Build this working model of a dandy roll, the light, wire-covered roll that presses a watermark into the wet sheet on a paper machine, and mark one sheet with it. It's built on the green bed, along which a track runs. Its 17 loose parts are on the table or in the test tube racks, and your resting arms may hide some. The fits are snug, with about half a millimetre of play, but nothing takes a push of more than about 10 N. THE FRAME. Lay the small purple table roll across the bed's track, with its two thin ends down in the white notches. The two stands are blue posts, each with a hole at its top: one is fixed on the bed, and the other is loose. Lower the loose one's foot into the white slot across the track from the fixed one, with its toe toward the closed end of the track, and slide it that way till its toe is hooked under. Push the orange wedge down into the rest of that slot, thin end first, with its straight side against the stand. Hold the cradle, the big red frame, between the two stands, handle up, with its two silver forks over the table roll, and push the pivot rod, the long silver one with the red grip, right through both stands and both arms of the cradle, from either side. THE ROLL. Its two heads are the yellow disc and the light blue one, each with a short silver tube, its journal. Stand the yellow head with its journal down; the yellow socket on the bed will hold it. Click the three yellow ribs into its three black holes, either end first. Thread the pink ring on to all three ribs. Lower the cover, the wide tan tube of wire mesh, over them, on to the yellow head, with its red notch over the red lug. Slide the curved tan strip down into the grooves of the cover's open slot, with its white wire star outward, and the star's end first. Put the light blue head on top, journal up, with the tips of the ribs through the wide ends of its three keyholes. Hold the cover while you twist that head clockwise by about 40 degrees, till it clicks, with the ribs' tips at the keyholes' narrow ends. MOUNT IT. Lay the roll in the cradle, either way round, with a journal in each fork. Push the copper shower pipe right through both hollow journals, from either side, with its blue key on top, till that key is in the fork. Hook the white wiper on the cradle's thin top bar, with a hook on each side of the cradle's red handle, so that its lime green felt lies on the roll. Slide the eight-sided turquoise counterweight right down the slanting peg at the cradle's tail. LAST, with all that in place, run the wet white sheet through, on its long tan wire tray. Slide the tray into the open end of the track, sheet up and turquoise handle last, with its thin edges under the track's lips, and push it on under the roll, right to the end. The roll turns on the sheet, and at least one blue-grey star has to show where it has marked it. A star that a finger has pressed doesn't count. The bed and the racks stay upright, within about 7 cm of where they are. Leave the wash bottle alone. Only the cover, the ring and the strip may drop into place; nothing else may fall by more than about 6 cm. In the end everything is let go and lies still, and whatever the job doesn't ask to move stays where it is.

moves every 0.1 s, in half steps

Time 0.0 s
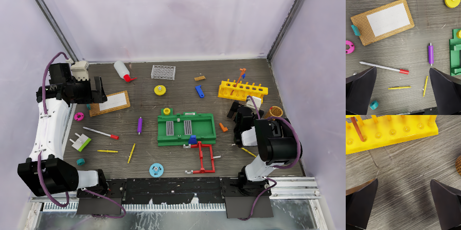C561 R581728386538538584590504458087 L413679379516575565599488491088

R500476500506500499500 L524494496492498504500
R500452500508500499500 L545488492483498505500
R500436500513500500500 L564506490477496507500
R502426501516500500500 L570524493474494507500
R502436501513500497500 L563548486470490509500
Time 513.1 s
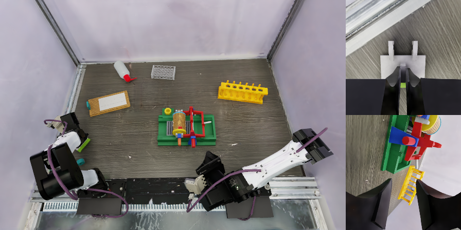C561 R529708323457551574474414544040 L376733353445577533553501585008

L500452500514506511493
L524430502514518511493
L551426500509532508493
L579448497497546503493
L593464496489554501493
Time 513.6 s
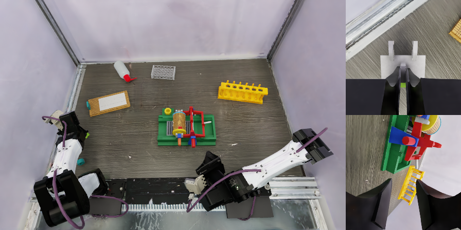C561 R529708323457551574474414544040 L382719355445567549563495578008

L572486497487542497493
L575490496487544497493
L578490499488546498493
L597482504491556498493
L603472509494560498493
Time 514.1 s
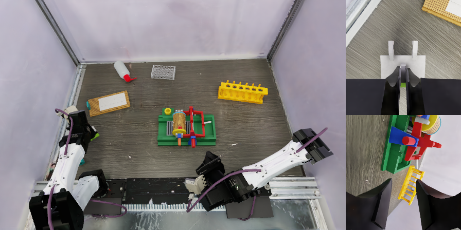C561 R529708323457551574474414544040 L396714356459569560581498558008

L602472508496560499493
L600476504493560499493
L601482502493560499493
L600480504493560499493
L600480504494560501493
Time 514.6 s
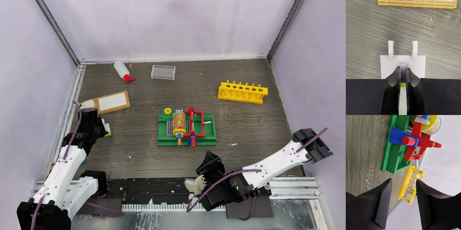C561 R529708323457551574474414544040 L413708358480569570596500528008

L601478505494562501493
L601482505494562501493
L601484505494562501493
L601486505493562502493
L603484503496562502493
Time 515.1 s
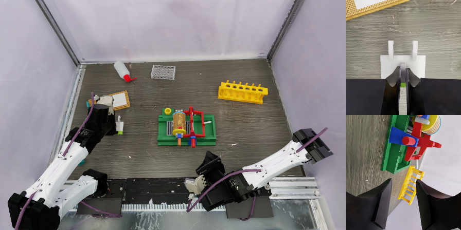C561 R529708323457551574474414544040 L430703360503570572600501494008

L604482505496562502493
L604484505497562500493
L606484506497562500493
L606484506497564500493
L609480506500566500493
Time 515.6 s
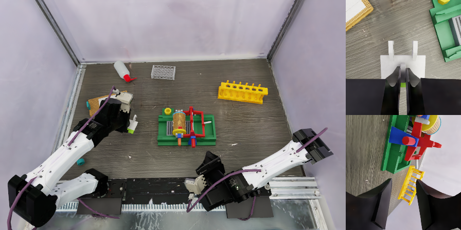C561 R529708323457551574474414544040 L446700361524572565593503463008

L611478505501566498493
L611478505501566498493
L614478505501566496493
L614478505501566496493
L614478502501568496493
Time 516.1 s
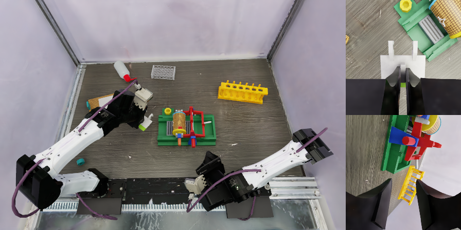C561 R529708323457551574474414544040 L463696364542573553575504435008

L615480501501568496493
L612482498501570496493
L612488493500570497493
L610492489497570497493
L608494484496570499493
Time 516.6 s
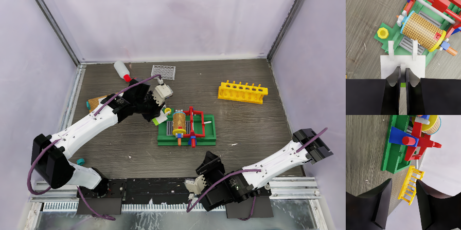C561 R529708323457551574474414544040 L481692367558573538549506413008

L605496482496570499493
L602502479496570499493
L594506476493566499493
L574510472491556498493
L562514471491548498493
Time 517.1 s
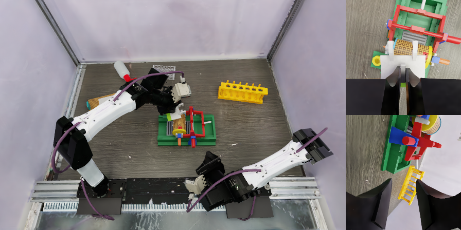C561 R529708323457551574474414544040 L497691370565574519521507402008

L552516468491544498493
L551514469493540497493
L550514471493536497493
L537516471490530497493
L528518471490526497493
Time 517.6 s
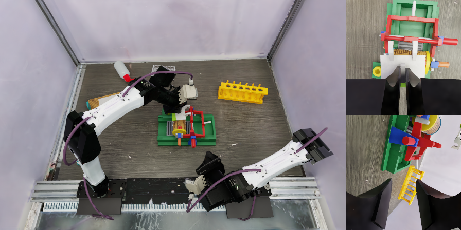C561 R529708323457551574474414544040 L503693369566574510507507400008

L523520472491522495493
L523524472491520495493
L521528474491518495493
L521532474491516495493
L521530474490516497493
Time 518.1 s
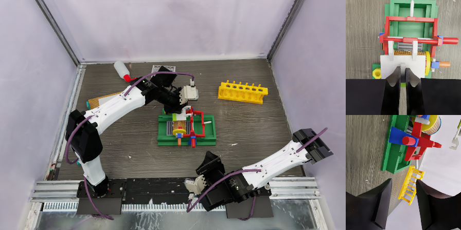C561 R529708323457551574474414544040 L503694369566575508504507400008

L521528474491516495493
L521524474491514495493
L521522474489514494493
L519520474489514494493
L519520474489514494493
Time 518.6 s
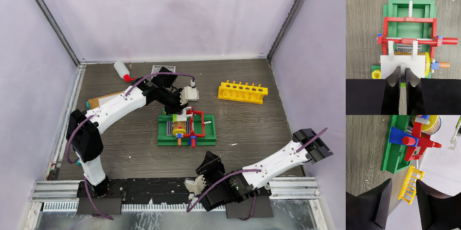C561 R529708323457551574474414544040 L504695369567574506502506400008

L517520475491512495493
L512514482493510497493
L509504489497506497493
L503498497
L500496500
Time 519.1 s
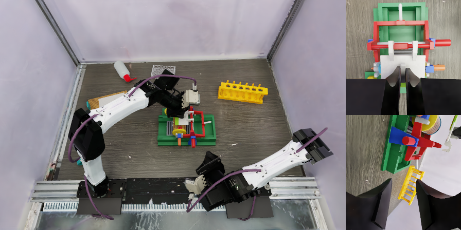C561 R529708323457551574474414544040 L506697366568573500497502400008

L499496502
L497496503
L497498500
L497498500
L497498500
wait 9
L498502506503500500493
L500506510504504501493
L501504511507504501493
L503502513507504501493
